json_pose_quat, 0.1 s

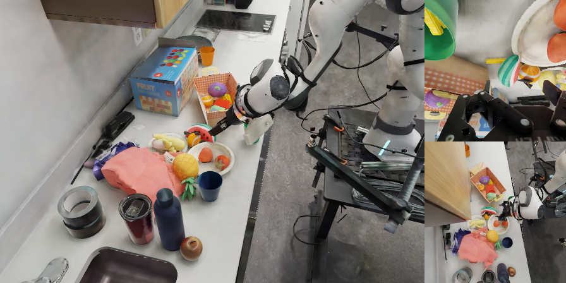R 616 210 96, 59 -24 -77, 37 93 -1, 87. Camera 378 1057 850, 21 -70 -68, -96 -29 -1
{"arm": {"position": [0.616, 0.210, 0.096], "rotation": [0.333, 0.178, 0.924, -0.067], "gripper": 0.087}}

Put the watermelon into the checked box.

{"arm": {"position": [0.616, 0.205, 0.088], "rotation": [0.332, 0.178, 0.924, -0.067], "gripper": 0.063}}
